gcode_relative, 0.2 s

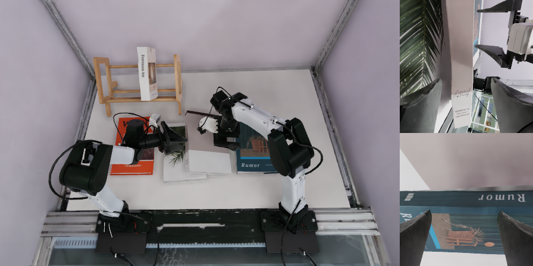R 317 -115 76, -1 13 -99, 100 -2 -1, 81. L 292 91 98, 36 -89 -29, 3 -30 95, 60. Camera -139 -19 965, 48 3 -88, 0 -100 -4

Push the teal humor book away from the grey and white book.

T1 G91 G1 X0.4 Y-1.1 Z-9.1
T2 G91 G1 X0.2 Y-0.1 Z0.3 A0.0 B-0.2 C0.0 S59.8
